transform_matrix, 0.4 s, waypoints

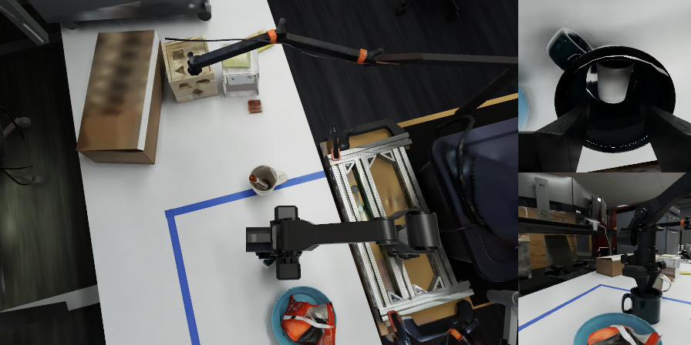R 315 -83 100, -1 0 -100, -25 -97 0, 44. Camera 403 -43 1078, -7 -25 -96, -96 27 0
matrix: 0.967 -0.253 -0.008 0.315 -0.253 -0.967 0.003 -0.083 -0.009 -0.001 -1.000 0.100; gripper: 0.044

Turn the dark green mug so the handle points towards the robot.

matrix: 0.967 -0.253 -0.004 0.316 -0.253 -0.967 0.002 -0.083 -0.004 -0.001 -1.000 0.125; gripper: 0.034
